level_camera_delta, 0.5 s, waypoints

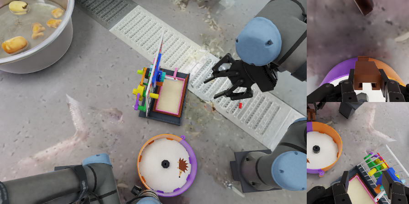R 198 513 234, -65 75 -13, -58 -37 72, 52. L 5 819 -104, 0 100 1, -83 0 55, 37. Camera 973, 3 94 34, 100 -3 0

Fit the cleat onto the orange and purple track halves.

R500500500500500501501 L499511500500500500464
